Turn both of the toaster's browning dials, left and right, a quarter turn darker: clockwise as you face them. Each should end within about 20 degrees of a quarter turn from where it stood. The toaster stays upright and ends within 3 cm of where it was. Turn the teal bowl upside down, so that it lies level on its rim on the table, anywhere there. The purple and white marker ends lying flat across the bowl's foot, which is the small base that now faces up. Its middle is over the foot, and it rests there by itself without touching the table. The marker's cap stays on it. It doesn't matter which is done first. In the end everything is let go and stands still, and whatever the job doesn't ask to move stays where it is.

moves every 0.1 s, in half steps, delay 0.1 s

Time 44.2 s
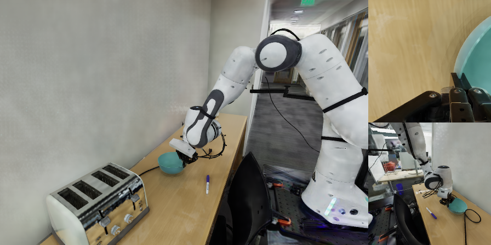C520 R501641461482598512419479555002e575496408

R498450488488508500498
R491424478478512501498
R477414469462522504498
R465412463450530508498
R461422464444534510498
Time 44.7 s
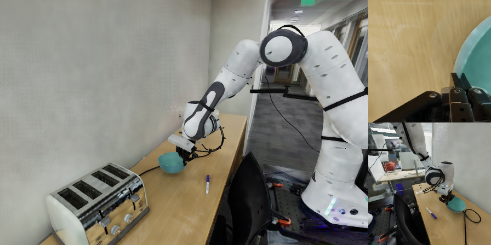C520 R501635456486599501422488561002e579492408

R461434470440534510498
R459442474440534508498
R457446478438534507498
R455448482440534508498
R453454486440536508498
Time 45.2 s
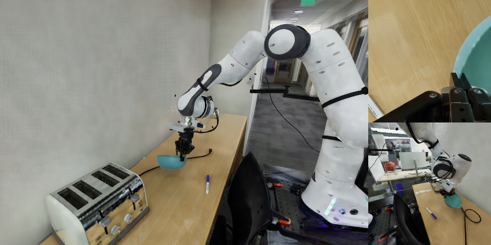C520 R497623448481592467436514576002e585490415

R452462492438538505498
R452468494438540505498
R452470500436540503498
R452472504436540503498
R452470506436540501498
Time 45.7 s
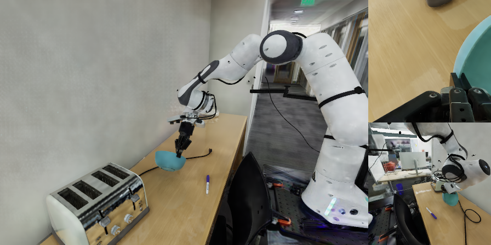C520 R493615443469573439450542576002e587494423

R454470508436540501498
R456472510436540501498
R459474512434538501498
R461474516434538501498
R463474519434538499498
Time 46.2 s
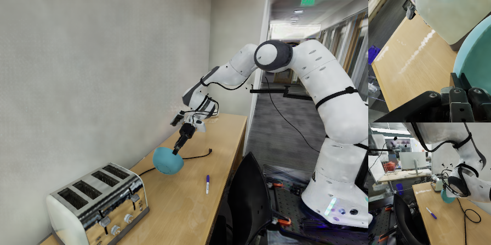C520 R488609440454545423464569562002e589501433

R467476521434538499498
R469478519434538499498
R471486519432538499498
R475492517432538499498
R479504515432536497498
